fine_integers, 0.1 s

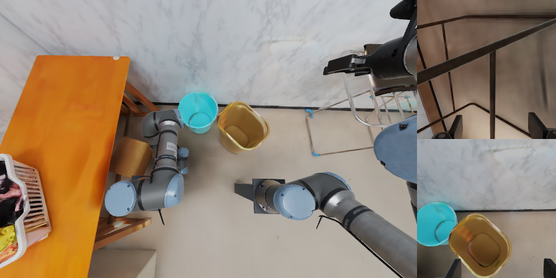R 371 -367 1166, 49 1 -87, -1 -100 -2, 87. L 240 394 228, -7 69 -72, -20 -71 -67, 75. Camera 67 1 1514, 27 0 -96, 2 -100 0
37116,-36663,116576,-30250,262,-7962,8739,23984,39396,22846,-23711,2127,1771,7458

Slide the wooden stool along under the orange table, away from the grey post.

37116,-36663,116580,-30250,262,-7963,8741,23969,40366,21922,-23721,2134,1783,7460
